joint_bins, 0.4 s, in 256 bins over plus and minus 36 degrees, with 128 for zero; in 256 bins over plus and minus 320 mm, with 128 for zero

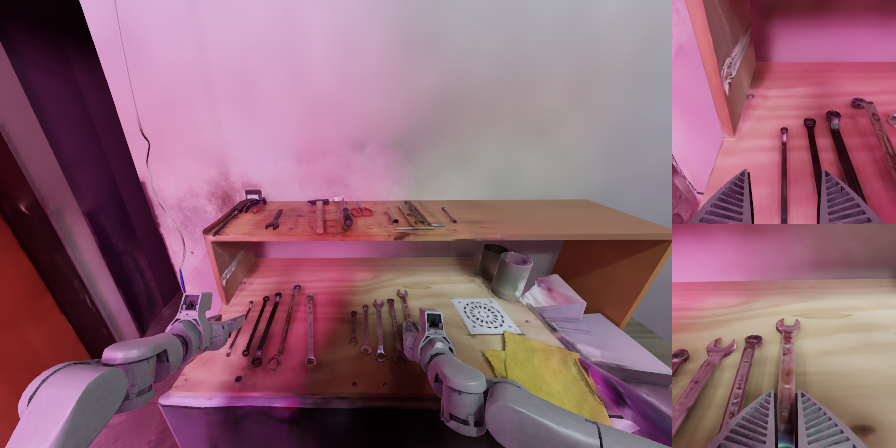R joints -39 -57 -52 -123 66 -6 -57, 601 -197 25, 88 -4 -47, -5 -100 -1, 16. L joints 69 22 -17 -137 -36 63 10, 569 328 84, 84 0 -54, -1 -100 0, 59. Base. Camera 48 18 611, 91 1 -41, 1 -100 -1

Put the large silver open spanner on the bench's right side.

127 128 129 128 128 128 127 0 128 128 128 128 128 128 128 127 128 128 128
